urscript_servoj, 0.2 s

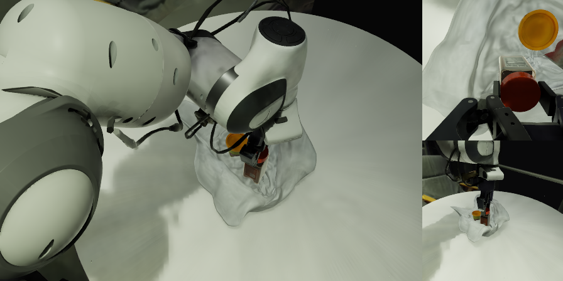R joints 17 38 -18 -102 15 138 74, 651 15 103, -1 0 -100, 99 14 -1, 44. Camera 249 -186 873, 40 33 -85, 63 -78 0
servoj([0.3044, 0.6580, -0.3099, -1.7885, 0.2578, 2.4023, 1.2961])
rq_move(122)

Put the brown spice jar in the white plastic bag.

servoj([0.3025, 0.6709, -0.3108, -1.7596, 0.2579, 2.3899, 1.3166])
rq_move(245)
